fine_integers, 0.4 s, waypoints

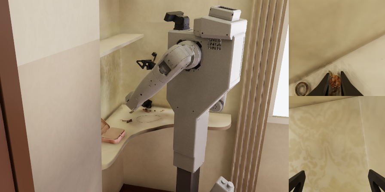R 537 -172 420, 94 21 26, 27 -94 -20, 90. L 531 -290 13, 2 -73 -68, -99 8 -12, 16. Camera -704 1462 891, 56 -76 -34, -81 -59 0
53654,-17207,41971,-17297,-153,-22064,8988,53085,-29010,1268,16468,-18761,8351,1579

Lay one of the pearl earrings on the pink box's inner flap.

53655,-17193,41960,-17308,-172,-22066,8943,52494,-26934,4257,16679,-18612,8415,1027
